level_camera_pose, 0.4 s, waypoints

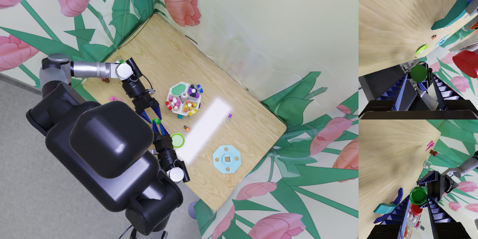R -109 1142 128, -36 32 88, -58 -81 6, 43. L -116 1139 143, 52 46 -72, 80 -56 21, 66. Camera 1235, 0 99 13, 100 0 0
R473785282464532588442419506043 L471785286552546428580444521066

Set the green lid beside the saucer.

R473785282465532588442419506000 L471785286552547429580444521025
